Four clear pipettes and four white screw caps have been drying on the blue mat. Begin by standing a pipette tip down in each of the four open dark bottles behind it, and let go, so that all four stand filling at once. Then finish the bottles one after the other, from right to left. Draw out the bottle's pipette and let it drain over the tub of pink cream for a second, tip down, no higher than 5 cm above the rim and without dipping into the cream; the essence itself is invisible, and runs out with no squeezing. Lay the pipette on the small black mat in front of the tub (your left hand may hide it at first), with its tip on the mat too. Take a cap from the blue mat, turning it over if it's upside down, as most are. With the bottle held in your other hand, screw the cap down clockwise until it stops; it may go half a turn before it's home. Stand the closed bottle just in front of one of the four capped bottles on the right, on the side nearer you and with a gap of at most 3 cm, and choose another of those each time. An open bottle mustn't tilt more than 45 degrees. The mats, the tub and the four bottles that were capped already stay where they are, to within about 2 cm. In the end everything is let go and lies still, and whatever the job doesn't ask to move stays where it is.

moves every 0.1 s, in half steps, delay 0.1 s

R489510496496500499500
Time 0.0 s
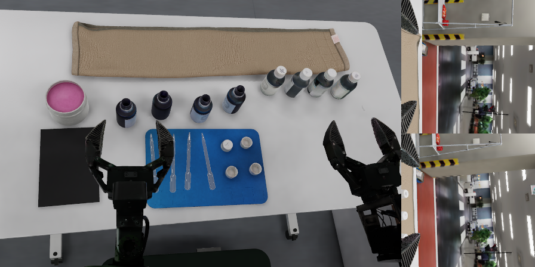C565 R602650333483500598598507517094e615632185 L494661329495505600600500505094e498636180

R478520489492500498500
R450544476482498496486e529488485
R429564466473498493486e538486483
R407574457469494492477
R403574456469496494483
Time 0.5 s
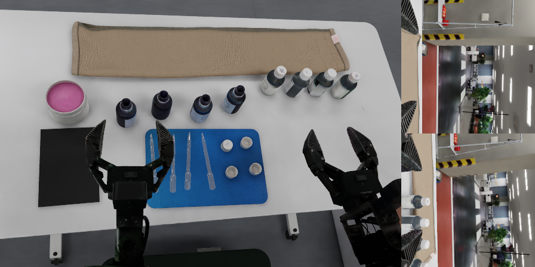C565 R592661329483516597599505516082e618630183 L494661329495505600600500505094e498636180

R405574457469498494479e505502505
R407572457469498494485e513510517
R402570460471494492480
R401568462471496492485
R401574462469498494480e470524539
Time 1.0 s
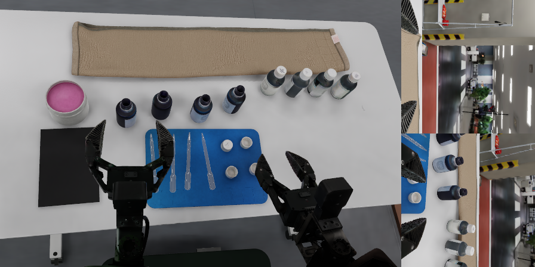C565 R569682317485545588599502516053e615632185 L494661329495505600600500505094e498636180

R401572462470498496485e470528547
R409566468473496493481
R412566468473496495486
R434542481480498496488e487522555
R461524492489498496493e501518545
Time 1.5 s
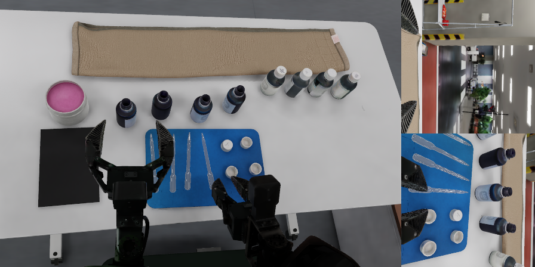C565 R548701306487568572599501517027e606637194 L494661329495505600600500505094e498636180

R481510502
R493504503
hold
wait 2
R500510502
R497518504
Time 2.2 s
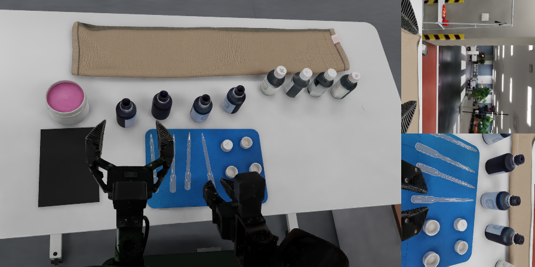C565 R544704306488571570598500517022e606639200 L494661329495505600600500505094e498636180

R496528509500502500500
R495534515e519512538
R497530514e530512545
R503520517
R500510510
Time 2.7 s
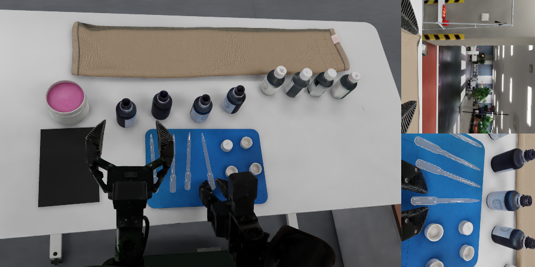C565 R543710308488571569599500516022e609641206 L494661329495505600600500505094e498636180

R498506502
Re529504526
Re538506534
R503498507502498498484
R501498504502500500484
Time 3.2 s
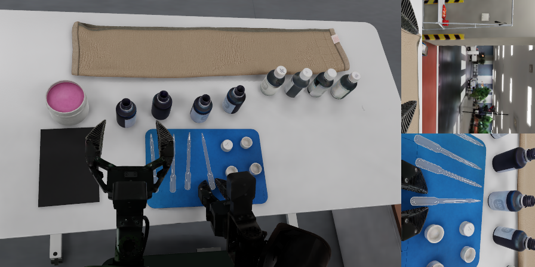C565 R543712309488571569599500516020e613642211 L494661329495505600600500505094e498636180

R500492502502500500489e520500520
R500488498e529502526
R502464509499502504500
R500442512496506507500
R499430526487524522490
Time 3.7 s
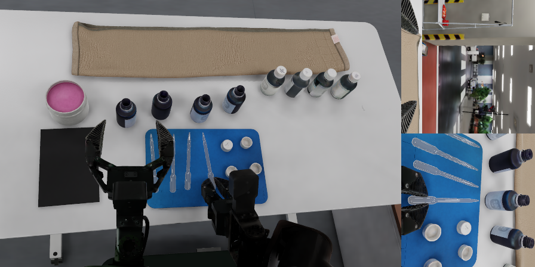C565 R543707309488572569599502515011e615642214 L494661329495505600600500505094e498636180

R495428534478538537490e477504514
R497430546472548548490e465504522
R499432557472550549490
R499434559469554551490
R495434554469556553490e493504558
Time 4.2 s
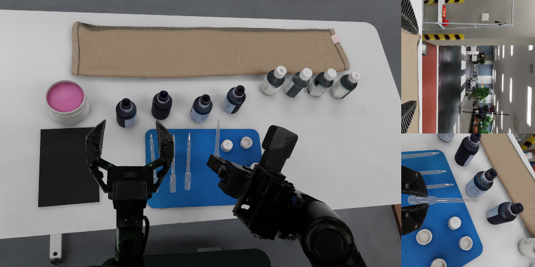C565 R542692317483582555589536474011e606642217 L494661329495505600600500505094e498636180

R499438557469552551490e509502569
R497440555468550549490
R499440555468552549490
R491436553468550551490e503494566
R494438550468550551490e509492569
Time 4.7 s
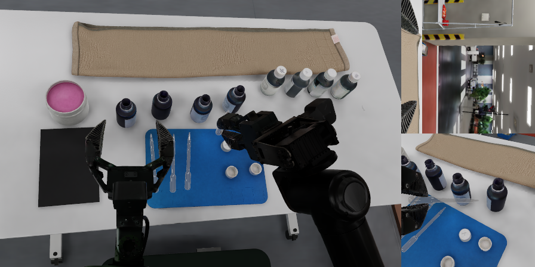C565 R541676330466584541539553425011e604642230 L494661329495505600600500505094e498636180

R496436552470550549490
R493436547468548549490
R490434549467550553490e502482570
R492434549468550551490e506480573
R494434550468548549490
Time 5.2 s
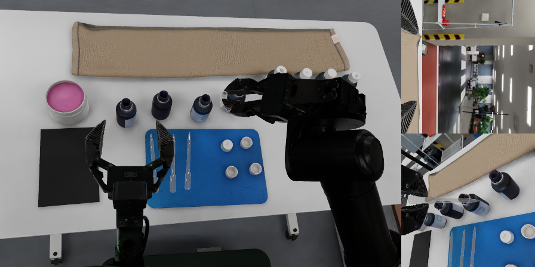C565 R540662342446575538474529408011e603639245 L494661329495505600600500505094e498636180

R489448543475538542490
R489464535481530535490
R493488515486516520490
R497500505495504507490
R494504499e517498507
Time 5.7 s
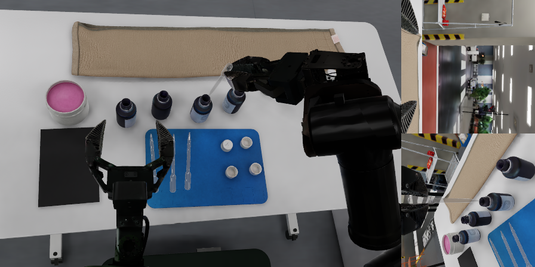C565 R539654351438565543444501417011e603636254 L494661329495505600600500505094e498636180

R495504495e515498507
R497500495
R495498495
R495498495
R495498495
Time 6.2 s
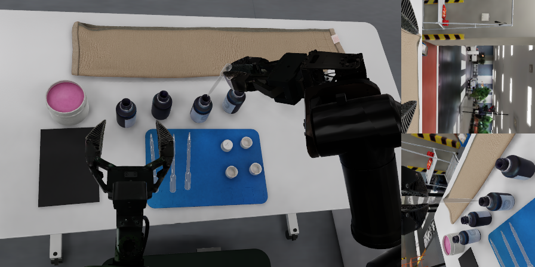C565 R539655352437565543444500417011e604636254 L494661329495505600600500505094e498636180

R497498495
R497500495
hold
hold
hold
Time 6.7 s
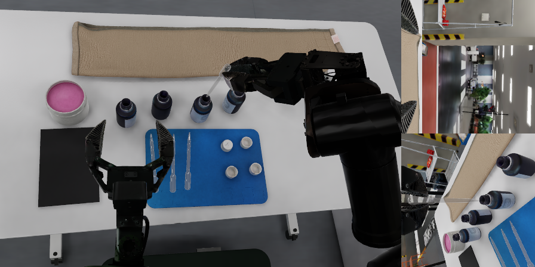C565 R538654351437565542445500417011e605636255 L494661329495505600600500505094e498636180

hold
R502502500
hold
R504508503
R503512505e525498507
R503522505e529498506
R507526507
R501538504
R498552502
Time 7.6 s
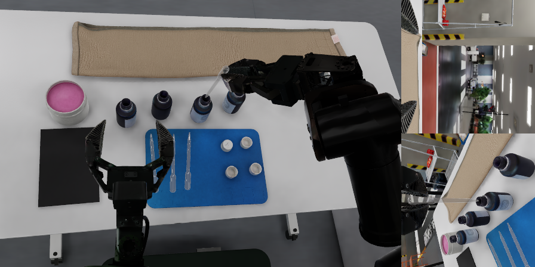C565 R538659352436565542445500417011e608636255 L494661329495505600600500505094e498636180

R496562501e516504489
R496568501e518504489
R504566503
R498562500
R498544500
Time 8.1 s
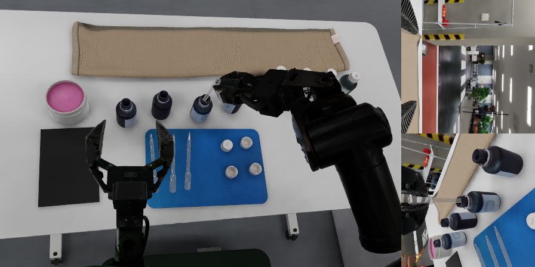C565 R537673353437565542445500417011e610637252 L494661329495505600600500505094e498636180

R498530498
R500514500
R500506500e507498504
hold
R504500503
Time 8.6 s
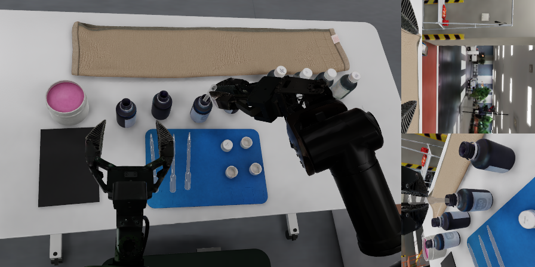C565 R536678353436565542445499417011e610638250 L494661329495505600600500505094e498636180

R500500502
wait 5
R500500500500500500526 L507512493494500501494
R500500500500500500526 L515524485488500500494
R505490497500500500522 L534552464476502499480e469484473
R509480494500500500509 L547574450464502499483e458482467
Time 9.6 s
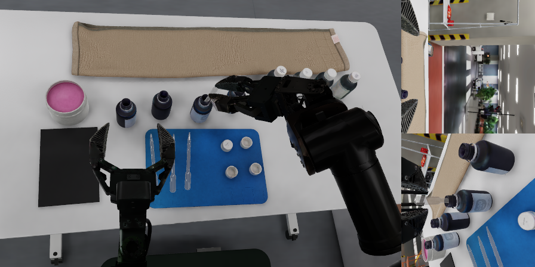C565 R537678353437565542445499417031e611638251 L495665327494512599600500506088e497635179

R523462486505498497500 L563586439457506500471
R536452481509494494500 L567586438456506497479
R543464478526480483500 L564590435456504497470e485496495
R549482477540468471500 L561586439456502497479e480504508
R553502468548458463500 L562580445458506498472
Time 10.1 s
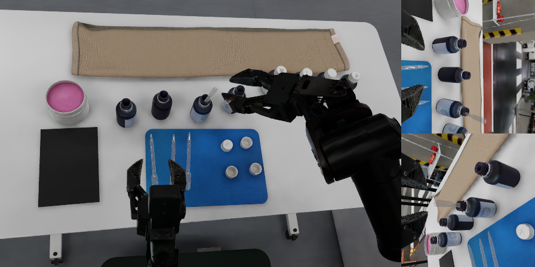C565 R543668350437564545454516413036e621637249 L509689310497550586600500504050e493632174

R555510468553454460500 L558570452462506497481
R557514469553454458500 L541550467474502499483e495514526
R559514469553456458500 L526528483486500499491e479512524
R557512469553456458500 L511514494494504501495
R557514469553454458500 L504504499
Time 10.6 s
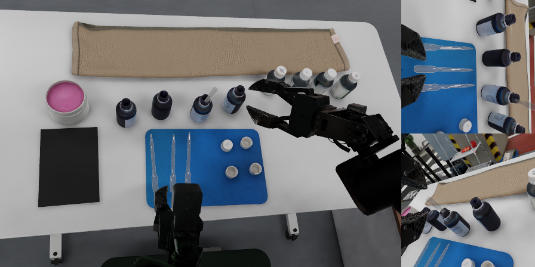C565 R555667344440561552504567426036e647628243 L520704301499571571600500501023e491635179

R555512470553454460500
R559514471551456457500e566440485 Le462504515
R559514471551456457500e558442485 Le453504519
R558510473553456460500 L497498505
R560512473553456460500
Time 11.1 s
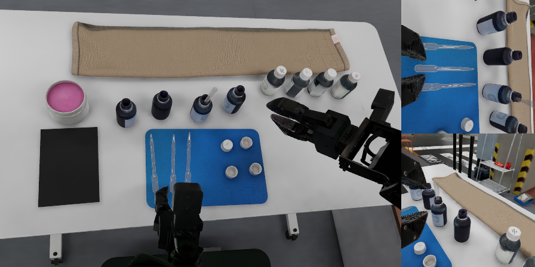C565 R567667337438554557554582481036e665613239 L520704301500571571600500500022e486635181

R557512470551456459500
R554510472551456457500 Le462502517
R551506471553454460500 Le458502518
R549506469552454461500 L495500503
R553508470553456460500
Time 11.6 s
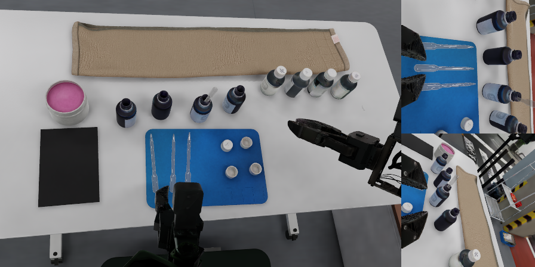C565 R580668331432548556573550546036e675598237 L520704301500571571600500500022e482636183

R551510469551460461500
R550510473546462462500 Le473500513
R537512479532472474500 Le471500515
R527508487520482483500
R514506491510492492500
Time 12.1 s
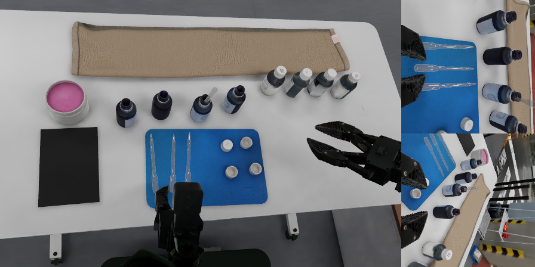C565 R590669326428546552560503580036e679589235 L520704301500571571600500500022e480636185

R507502497
R502502498
hold
hold
hold
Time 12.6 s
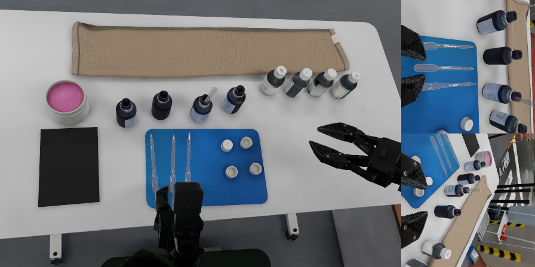C565 R591669325428546552559500581036e680588235 L520704301500571570600500500022e479636185

hold
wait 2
L500508502
L501516504
L502528511
L503534517
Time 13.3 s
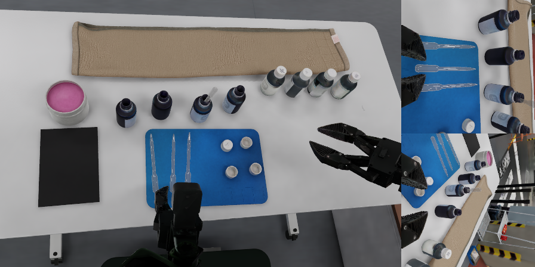C565 R591669325428547552559500581036e680588235 L520706301500571570600500500022e479636186

L503528517
L502520513e491506523
L503510507e484502517
L500506502
hold
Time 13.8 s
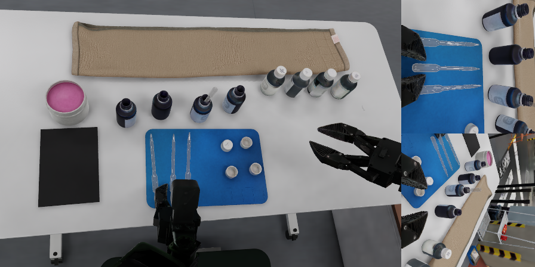C565 R591669325428547552559500581036e680588235 L520712304500571570600500500022e478637190

hold
L500500502500500500483
L500500500500500500483
L500494500500500500489e486498507
L500488500e484498507
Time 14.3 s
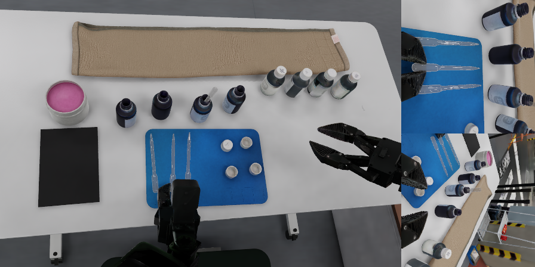C565 R591669325428547552559500581036e680588235 L520712304500571570600500501010e478637190

L499462504498498498500
L501442506497492493500
L494426521493476476490
L493424527485464460490
L481418543483452452490e564520525
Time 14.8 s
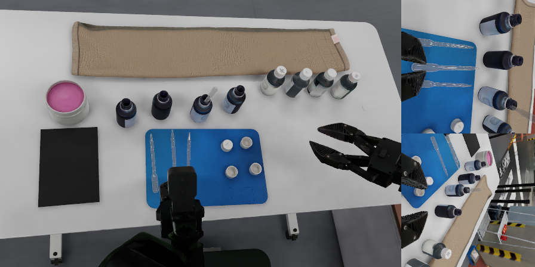C565 R591669325428547552559500581036e680588235 L521701305502576565599488512010e480638191

L479422547478446447490e572524547
L473422554480446447490
L477424555480444445490
L478430551476444444490e509512567
L480430551476446446490e487508567
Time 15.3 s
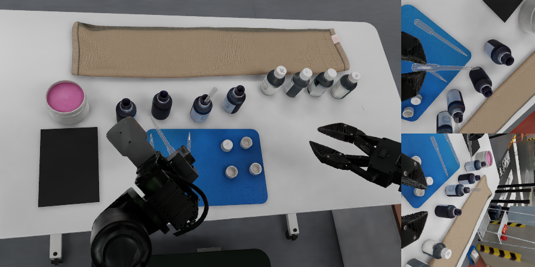C565 R591669325428547552559500581036e680588235 L518682314515585551565453560010e496643202

L479434555478448449490
L484436560478450447490
L486438569478448445490e428494573
L482442572478448449490
L482444572476448448490
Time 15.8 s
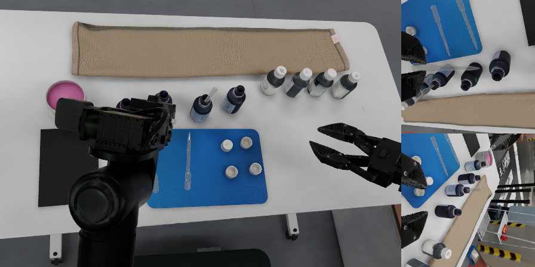C565 R591669325428547552559500581036e680588235 L514666328537582543500453588010e489643220

L483440574478450447490
L485440575478450447490
L483440574478448447490e500478582
L489454565482458456490
L491470553487466465490
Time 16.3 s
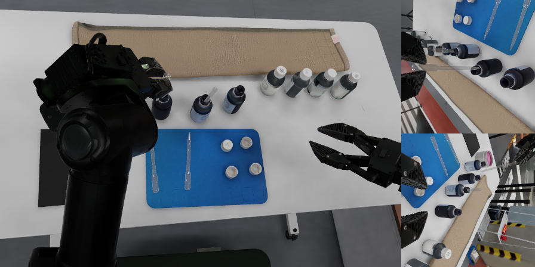C565 R591669325428547552559500581036e680588235 L510654345553570547444488582010e483639238

L500490531492480478490
L501502515498492489490e481496504
L501506504e472496497
L492506498
hold
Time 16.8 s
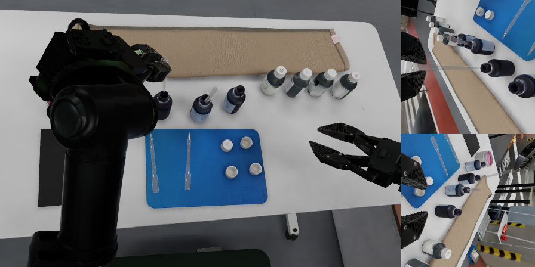C565 R591669325428547552559500581036e680588235 L509652351556565551433501574010e483637243

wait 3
L500502498
L500508500e474496495
L500514500e467496491
L496522497
L500526498
L504540501
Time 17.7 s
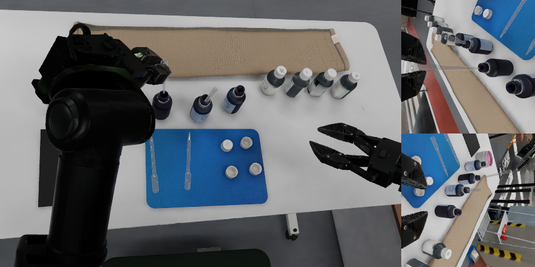C565 R591669325428547552559500581036e680588235 L509655351556565551433500574010e479637242

L506552501e483502484
L508562500e477500481
L498568500
L504566499
L506564499
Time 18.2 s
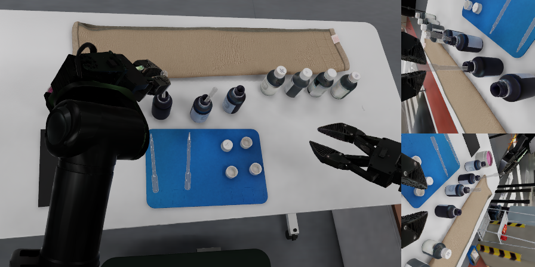C565 R591669325428547552559500581036e680588235 L510668352556565551433499574010e477638238

L504546499e491500492
L502530498e486498497
L496516499
L500506500
hold
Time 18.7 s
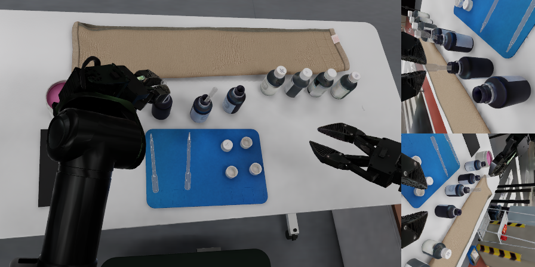C565 R591669325428547552559500581036e680588235 L511676353557565551433500574010e477638236

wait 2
L500502500500500500526
L500500500500500500526
L497490495500500500521
L491480492500500500509
L483466482503504507500
